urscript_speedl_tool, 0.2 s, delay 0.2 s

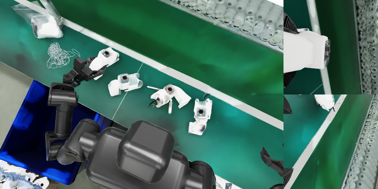R 586 934 -18, -16 58 80, 98 0 20, 94. L -232 1071 422, 59 50 64, 74 0 -68, 64. Camera 1554, 0 98 22, 100 0 0

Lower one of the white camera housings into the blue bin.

speedl(in_tool([0.000, 0.000, 0.000, 0.00, 0.00, 0.00]), a=5) # right
rq_move(0) # right
speedl(in_tool([0.002, -0.049, -0.019, 0.17, 0.01, 0.65]), a=5) # left
rq_move(193) # left
